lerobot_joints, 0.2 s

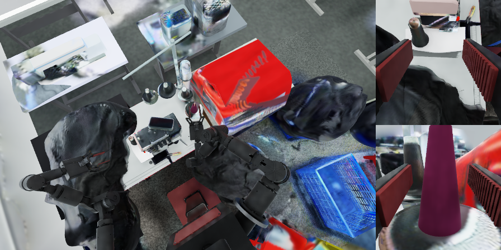R joints -23 91 -29 -68 9 124 144, 580 -336 260, 89 -42 17, -43 -90 1, 62. L joints 11 87 -135 -73 -19 136 66, 555 286 357, 3 -65 -76, -100 -5 0, 56. Camera 231 -78 1467, 21 -13 -97, -51 -86 0
{"right_j1.pos": -22.6, "right_j2.pos": 91.0, "right_j3.pos": -29.4, "right_j4.pos": -68.4, "right_j5.pos": 9.3, "right_j6.pos": 123.7, "right_j7.pos": 144.4, "right_grip.pos": 72, "left_j1.pos": 11.2, "left_j2.pos": 87.3, "left_j3.pos": -134.8, "left_j4.pos": -73.5, "left_j5.pos": -18.9, "left_j6.pos": 136.0, "left_j7.pos": 66.0, "left_grip.pos": 65}

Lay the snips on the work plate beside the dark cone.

{"right_j1.pos": -21.9, "right_j2.pos": 90.9, "right_j3.pos": -29.3, "right_j4.pos": -70.3, "right_j5.pos": 9.7, "right_j6.pos": 125.1, "right_j7.pos": 144.3, "right_grip.pos": 72, "left_j1.pos": 11.2, "left_j2.pos": 87.3, "left_j3.pos": -134.8, "left_j4.pos": -73.5, "left_j5.pos": -18.9, "left_j6.pos": 136.0, "left_j7.pos": 66.0, "left_grip.pos": 66}
